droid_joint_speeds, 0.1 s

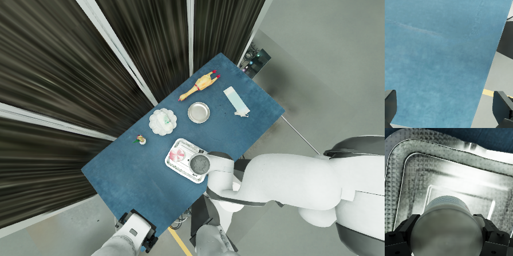R joints 26 12 12 -147 -6 158 144, 347 34 54, -1 0 -100, -56 83 1, 49. L joints 10 -40 5 -154 4 113 41, 317 337 300, -2 0 -100, -96 -27 2, 85. Camera 383 35 923, 16 -12 -98, -64 -77 -1

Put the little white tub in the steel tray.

[0.04, 0.17, -0.07, 0.01, -0.13, 0.15, 0.07, 0.90, 0.00, 0.00, 0.00, 0.00, 0.00, 0.00, 0.00, 0.00]
